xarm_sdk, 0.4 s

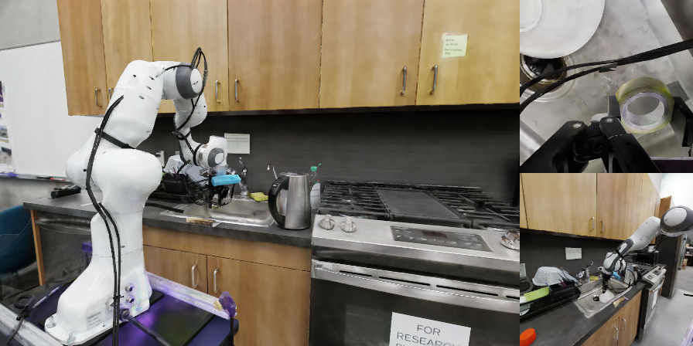R 605 165 163, 10 16 -98, -89 46 -2, 44. Camera -374 -591 501, 88 45 -14, 46 -89 0
arm.set_servo_cartesian([605.0, 165.4, 162.8, -179.0, 10.9, -117.3])
arm.set_gripper_position(416)

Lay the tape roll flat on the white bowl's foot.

arm.set_servo_cartesian([670.1, 80.3, 135.5, -180.3, 12.0, -114.0])
arm.set_gripper_position(40)
